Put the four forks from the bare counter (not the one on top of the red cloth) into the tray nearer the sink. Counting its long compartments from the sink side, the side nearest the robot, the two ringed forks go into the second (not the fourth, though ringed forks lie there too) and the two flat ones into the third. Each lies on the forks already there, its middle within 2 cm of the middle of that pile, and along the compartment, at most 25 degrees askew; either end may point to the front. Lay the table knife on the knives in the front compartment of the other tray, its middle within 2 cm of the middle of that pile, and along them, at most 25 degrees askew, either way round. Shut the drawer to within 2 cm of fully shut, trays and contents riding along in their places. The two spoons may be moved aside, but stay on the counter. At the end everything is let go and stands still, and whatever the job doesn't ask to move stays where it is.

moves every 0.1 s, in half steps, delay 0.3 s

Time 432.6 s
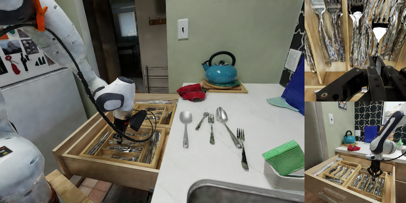C525 R447628402475597504475498403008e419476336

R514518537
R514510537
R514506535
R514504535
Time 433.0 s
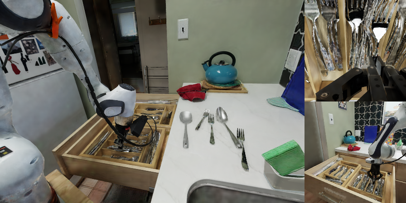C525 R447633402475597504476498403008e422478341

R512506533
R511506528502504500514
R509506518502502500510
R504504509500502500510
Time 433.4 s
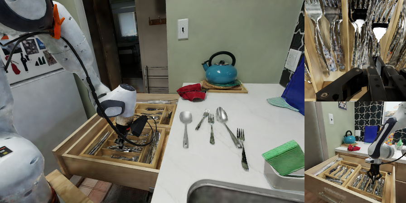C525 R448633405475597505475499403008e422478343

R502502500
hold
R501498496
R501496496
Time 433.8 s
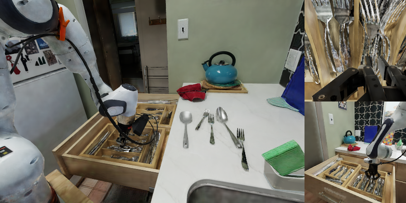C525 R449634407475597506474500403018e423479345

R501496496
R501496496
R498496498
R498496498
R498496498
R498496498
